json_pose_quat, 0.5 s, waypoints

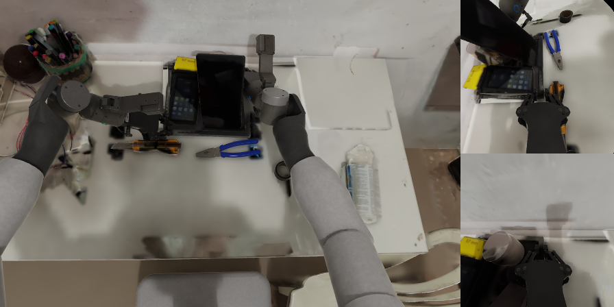R 743 -116 16, 80 17 -57, 10 -98 -16, 14. L 551 87 32, 9 -72 -69, -99 3 -16, 20. Camera 149 -4 842, 38 -7 -92, -4 -100 7
{"right": {"position": [0.743, -0.116, 0.016], "rotation": [0.093, -0.887, -0.010, -0.453], "gripper": 0.014}, "left": {"position": [0.551, 0.087, 0.032], "rotation": [0.224, 0.617, -0.682, 0.322], "gripper": 0.020}}

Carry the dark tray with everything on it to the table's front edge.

{"right": {"position": [0.740, -0.116, 0.012], "rotation": [0.093, -0.889, -0.010, -0.448], "gripper": 0.000}, "left": {"position": [0.547, 0.090, 0.011], "rotation": [0.224, 0.616, -0.686, 0.317], "gripper": 0.000}}
